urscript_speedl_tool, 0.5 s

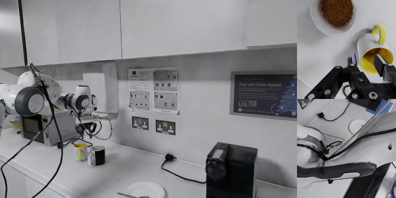R -404 407 1209, -4 99 15, -93 2 -36, 38. Camera 562, 0 13 99, 100 2 0

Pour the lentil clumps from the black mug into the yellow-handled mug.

speedl(in_tool([0.069, -0.101, -0.002, 0.00, -0.25, -0.02]), a=5)
rq_move(146)
